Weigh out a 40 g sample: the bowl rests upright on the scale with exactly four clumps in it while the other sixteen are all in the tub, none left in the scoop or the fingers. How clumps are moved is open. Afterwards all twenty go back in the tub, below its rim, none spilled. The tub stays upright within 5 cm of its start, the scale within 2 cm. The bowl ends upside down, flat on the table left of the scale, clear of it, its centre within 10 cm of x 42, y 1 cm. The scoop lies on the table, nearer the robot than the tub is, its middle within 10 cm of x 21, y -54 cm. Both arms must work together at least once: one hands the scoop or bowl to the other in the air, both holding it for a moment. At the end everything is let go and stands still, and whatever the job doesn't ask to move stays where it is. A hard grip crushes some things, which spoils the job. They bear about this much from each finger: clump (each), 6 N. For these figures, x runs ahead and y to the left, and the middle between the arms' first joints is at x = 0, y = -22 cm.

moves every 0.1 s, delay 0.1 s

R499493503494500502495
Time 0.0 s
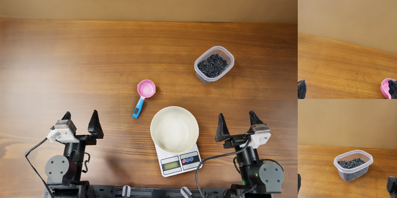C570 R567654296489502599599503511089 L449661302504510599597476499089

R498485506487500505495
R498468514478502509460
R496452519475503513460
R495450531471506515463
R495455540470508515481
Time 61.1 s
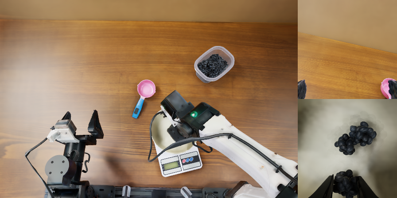C570 R529687288499600508579496561020 L449661302503510599597476499089

R498512497
R497507498499501499508
R497506499499501499508
R500496500
R502485501
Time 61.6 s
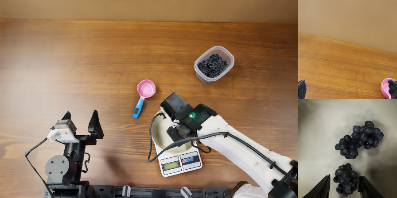C570 R529689287498600507580497560027 L449661302503510599597476499089

R507465507498502501500
R507446516500504505500
R516444529498511512507
R524451533494515516507
R526470530491516516500
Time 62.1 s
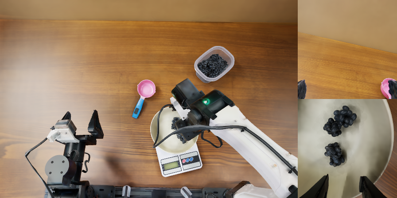C570 R537676289497600498586503551032 L449661302503510599597476499089

R520482525491513516500
R508500516493507513500
R500510510496503510500
R495507504498499506500
R496506501498499503500
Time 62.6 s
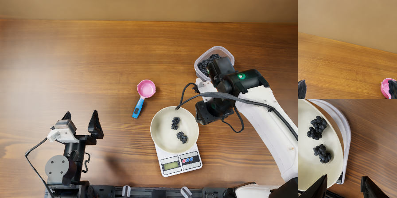C570 R545672296481598492592521533034 L449661302503510599597476499089

R498504500
R499504500
R499504501
R499504501
R500504501
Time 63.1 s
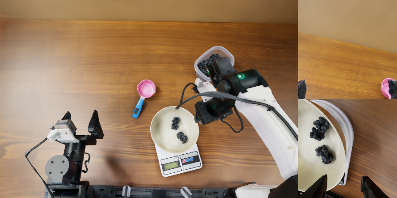C570 R545672296479597490592523533034 L449661302503510599597476499089

R500502501
hold
hold
hold
hold
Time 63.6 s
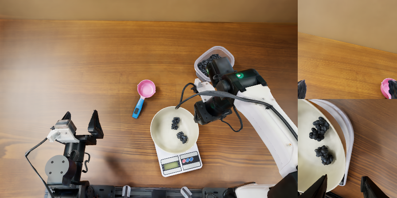C570 R545673297479597490591523534034 L449661302503510599597476499089

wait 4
R497511500
R493521500
R492528496
R492528494
R491524493
R491520493
